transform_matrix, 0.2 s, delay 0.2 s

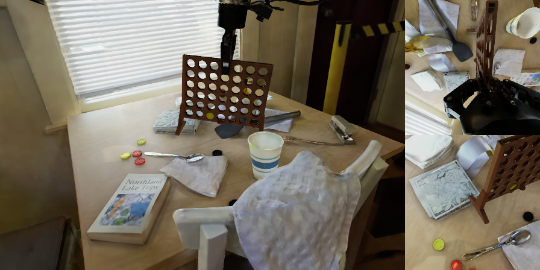R 660 164 244, 12 7 -99, -53 85 0, 15. Camera 171 734 439, 64 -60 -48, -71 -70 -8
matrix: -0.841 -0.528 0.119 0.660 -0.523 0.849 0.074 0.164 -0.140 0.000 -0.990 0.244; gripper: 0.015

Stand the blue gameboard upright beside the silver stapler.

matrix: -0.834 -0.550 0.036 0.670 -0.549 0.835 0.025 0.166 -0.044 0.001 -0.999 0.265; gripper: 0.000
